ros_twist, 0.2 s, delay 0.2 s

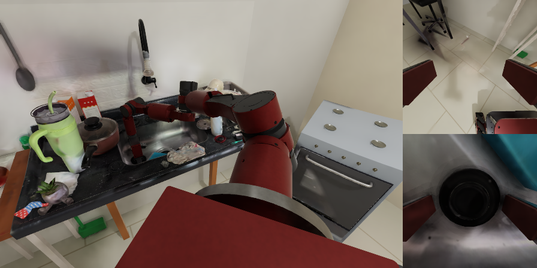R 626 -633 -113, 0 0 -100, -74 68 0, 92. L 470 416 -129, 76 -1 -65, 0 -100 2, 92. Base. Head -69 37. Camera 52 -54 606, 28 -75 -60, -93 -36 1

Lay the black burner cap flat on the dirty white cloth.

right_twist: {linear: {x: 0.001, y: -0.001, z: -0.012}, angular: {x: 0.00, y: 0.00, z: 0.00}}
right_gripper: {position: 0.092}
left_twist: {linear: {x: 0.000, y: 0.000, z: 0.000}, angular: {x: 0.00, y: 0.00, z: 0.00}}
left_gripper: {position: 0.092}
cmd_vel: {linear: {x: 0.000, y: 0.000}, angular: {z: 0.00}}
head: {pan: 0.00, tilt: 0.00}
